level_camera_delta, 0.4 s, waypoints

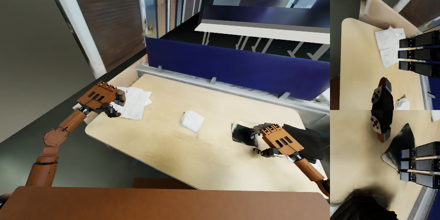R 598 713 328, 1 100 1, -54 1 -84, 59, tips -131 -50 135, -160 -115 128, -138 -145 127, -115 -172 116. L -288 502 455, 0 100 -1, -37 1 93, 59, tips -133 58 130, -152 124 128, -127 151 128, -102 175 116. Base. Head 0 49. Camera 733, 0 74 67, 100 1 0

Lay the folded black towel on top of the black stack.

R500509506501500500475t500495496i523520491m524522493r525523497 L500500500500500500499t500500500m500500500r500500500 B500500500 E500499
